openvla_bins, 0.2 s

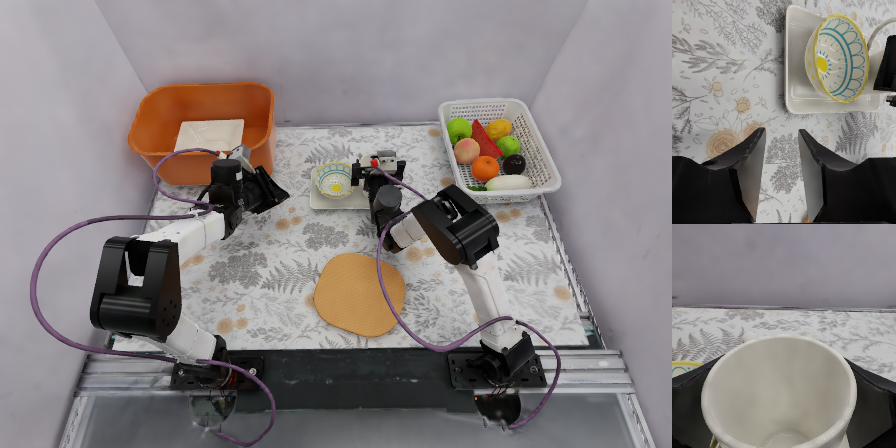R 102 -172 978, -7 -92 38, 100 -6 2, 81. L -144 -73 918, 40 -37 84, 79 -32 -52, 28. Camera 852, -2 -52 -86

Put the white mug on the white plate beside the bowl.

128 128 127 128 128 128 121 128 128 128 128 128 128 80
